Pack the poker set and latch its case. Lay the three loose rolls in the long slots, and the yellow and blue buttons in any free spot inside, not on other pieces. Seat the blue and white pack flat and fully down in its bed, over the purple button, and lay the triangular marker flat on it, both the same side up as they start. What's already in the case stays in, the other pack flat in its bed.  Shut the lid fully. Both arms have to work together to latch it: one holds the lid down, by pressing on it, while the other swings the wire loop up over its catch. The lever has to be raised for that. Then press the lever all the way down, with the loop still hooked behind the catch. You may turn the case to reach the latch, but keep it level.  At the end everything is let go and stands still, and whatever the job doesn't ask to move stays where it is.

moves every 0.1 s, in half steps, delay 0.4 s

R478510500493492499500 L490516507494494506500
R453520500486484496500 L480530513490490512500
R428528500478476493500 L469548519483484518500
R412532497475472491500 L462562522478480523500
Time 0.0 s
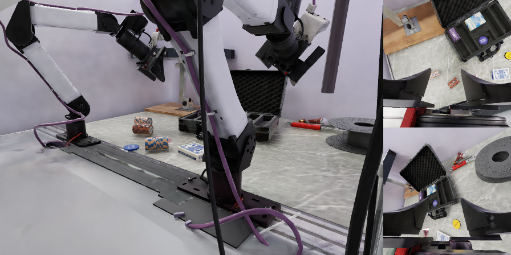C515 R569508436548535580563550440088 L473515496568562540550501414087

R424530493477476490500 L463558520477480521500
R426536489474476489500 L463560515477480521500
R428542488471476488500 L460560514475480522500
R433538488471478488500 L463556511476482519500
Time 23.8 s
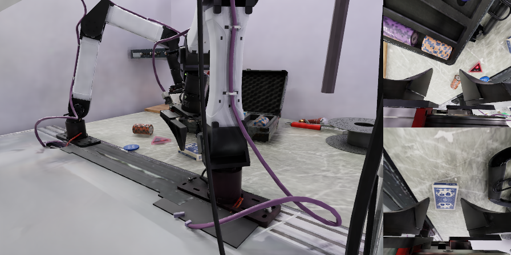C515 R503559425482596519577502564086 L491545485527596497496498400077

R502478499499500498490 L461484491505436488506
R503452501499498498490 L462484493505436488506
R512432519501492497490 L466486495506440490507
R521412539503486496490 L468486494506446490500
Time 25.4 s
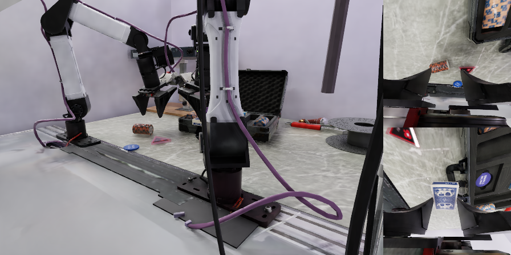C515 R516543449488597519565494575064 L466547477517595525582500443085

R540478554497476495490 L470494500506474499500
R533478541498478496490 L474494502506478499500
R524480524498484496490 L480492504507484501500
R520482517498486496490 L487492505507490501500
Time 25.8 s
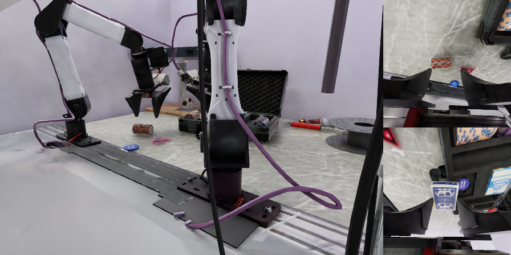C515 R522541461489598519558491581064 L462547476514595527590499457085

R519482515497488499490 L489492506507494501500
R519482519499488498490 L489492506507498501500
R521484518499490498490 L490492507507498501500
R518484513499490498490 L490492507507500501500
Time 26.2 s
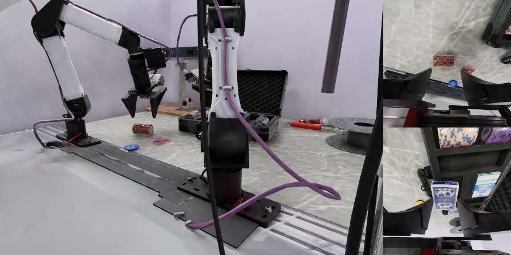C515 R527540468490598518552490585064 L459547476511595529594499467085

R515484512499492498490 L491492505
R515484512500492500490 L495496503
R515484512500492500490 L496498502
R513484507498494501490
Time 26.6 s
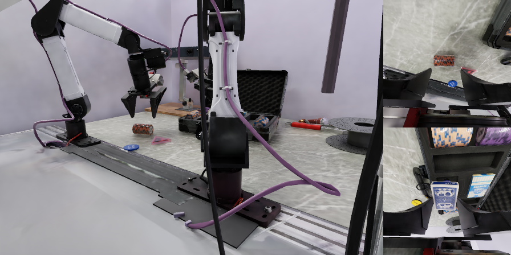C515 R528540472490598517549490587064 L459547476511595530595499468085

R511484503
R506486499
R507486496
R505486497
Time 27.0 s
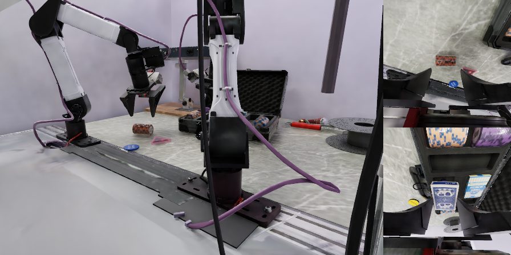C515 R530540474490598517547489588064 L458546476511594532595500468085

R506486499
R504488500
R502492499
hold
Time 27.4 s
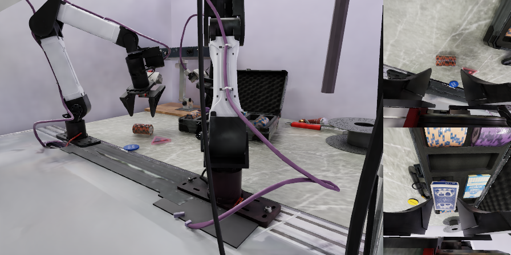C515 R530540474490598516546490588064 L458546476511594532595500468085

R496502497
R496502500
R496500502
hold
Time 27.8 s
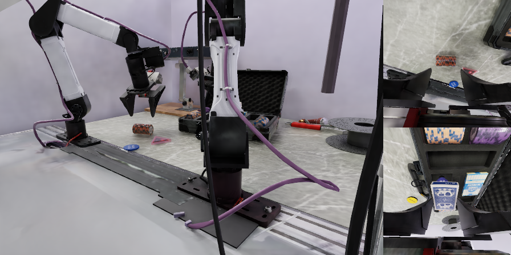C515 R531538474490598516545490588064 L458546476511594532595500468085

hold
hold
R502518504503500494490
R503534505506500490490
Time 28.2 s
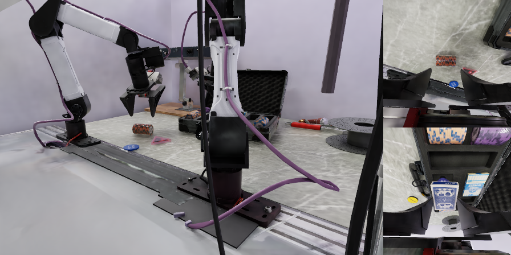C515 R531538474489598516545490589064 L458546476511594532595500468085

R504552507508500485490
R508550507510500481490
R506516515516500483490
R505490518516500487490
R505490518513500491490
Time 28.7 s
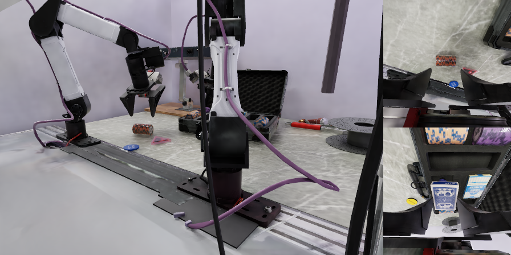C515 R531543473490598515545491589064 L458546476511594532595500468085

R504490516512500493490
R504490516512500493490
R504490516512500493490
R496490514511500494490
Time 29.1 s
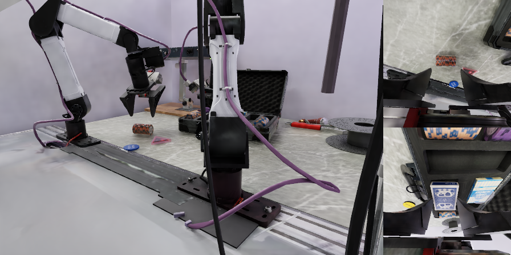C515 R531548473494599515544489589064 L458546476511594532595500468085

R485490510510500497490
R479492507508500498490
R472492503507502501490
R466492500505502504490
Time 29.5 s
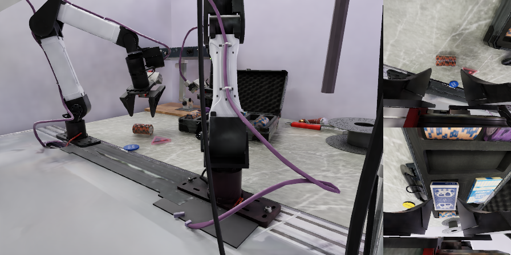C515 R531548473495599516544488589064 L458546476511594532595500468085

R462492493503502505490
R468494490498502513490
R472496485495502516490
R473500487489500526490
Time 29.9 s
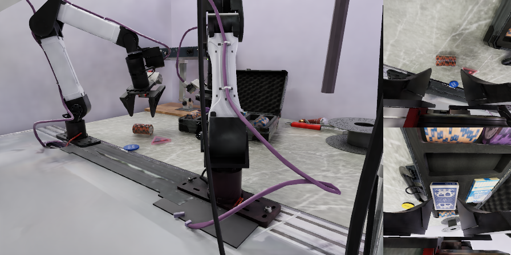C515 R529548473498598519543484589064 L458546476511594532595500468085

R475506486484500538490
R476508488480498544490
R473516487477496546490
R470514486481496537490
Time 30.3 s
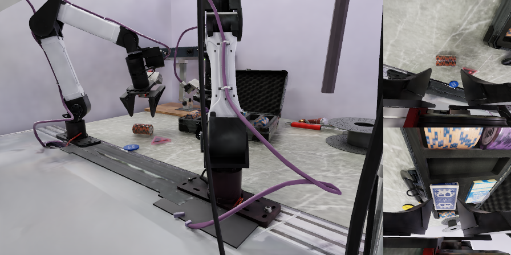C515 R529548474499598520543483588064 L458546476511594532595500468085

R470510486485496528490
R477506487491496521490
R483504489491496518490
R486504491491496516490
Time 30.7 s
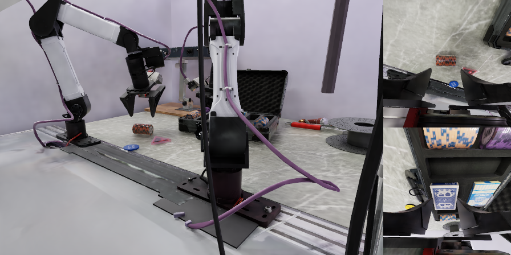C515 R529549474485598514546494588064 L458546476511594532595500468085

R492504493491496516490
R494504494490496515490
R495504496492498515490
R495504496493498513490
